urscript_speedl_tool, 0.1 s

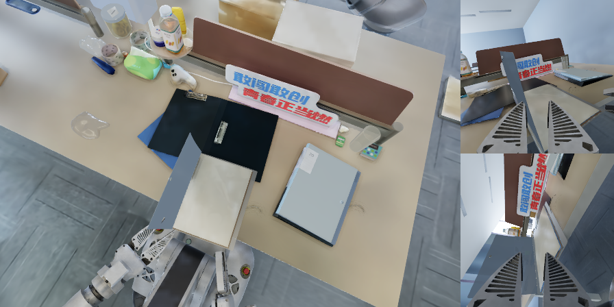R -29 885 -28, -12 8 99, 17 98 -5, 43. L -203 827 62, 67 19 72, 70 18 -70, 43. Base. Camera 949, 0 93 36, 100 0 0

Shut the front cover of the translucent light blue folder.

speedl(in_tool([-0.052, 0.135, -0.039, 0.21, -0.17, 0.41]), a=5) # right
rq_move(161) # right
speedl(in_tool([0.012, 0.077, 0.056, -0.05, 0.11, 0.71]), a=5) # left
rq_move(162) # left
set_base([0.000, 0.000, 0.00])
